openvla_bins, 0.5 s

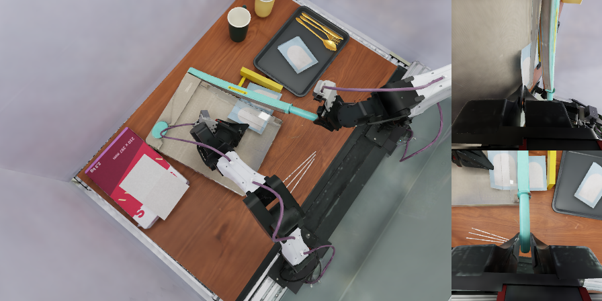R 296 -106 851, -59 -15 79, 47 -86 19, 22. L 63 -88 938, 40 -63 67, 24 -63 -74, 1. Camera 954, 0 -22 -97

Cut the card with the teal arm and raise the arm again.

109 106 80 116 149 124 32 128 128 128 128 128 128 0
